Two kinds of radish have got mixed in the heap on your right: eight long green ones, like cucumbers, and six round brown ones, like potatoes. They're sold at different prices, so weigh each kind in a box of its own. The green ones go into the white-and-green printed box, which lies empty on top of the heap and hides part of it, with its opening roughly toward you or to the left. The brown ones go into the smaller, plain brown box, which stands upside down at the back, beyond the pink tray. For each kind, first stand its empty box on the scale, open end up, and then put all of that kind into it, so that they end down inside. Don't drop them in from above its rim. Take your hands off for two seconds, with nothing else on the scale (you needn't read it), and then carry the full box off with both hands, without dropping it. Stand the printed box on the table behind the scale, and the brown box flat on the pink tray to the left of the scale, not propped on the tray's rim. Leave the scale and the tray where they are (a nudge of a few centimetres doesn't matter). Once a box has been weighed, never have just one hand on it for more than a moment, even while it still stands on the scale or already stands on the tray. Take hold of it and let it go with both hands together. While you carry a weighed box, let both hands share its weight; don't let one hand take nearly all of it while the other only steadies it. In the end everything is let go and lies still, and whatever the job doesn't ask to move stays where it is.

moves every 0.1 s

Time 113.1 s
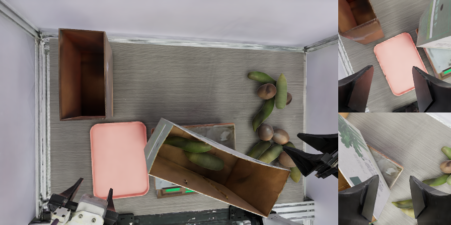C599 R601619233450563559582513556052 L481620208528564571593501463064

R539535526489516495508
R539533524490516496506
R539531521491516496507
R538531524492516496507
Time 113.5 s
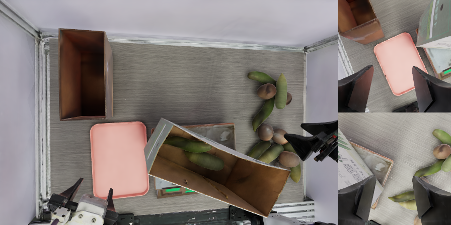C599 R611628239461571559590514542063 L481620208528564571593501463064

R538533526492516496505
R538537527491516496508
R539538526492516496508
R539537525492516496506
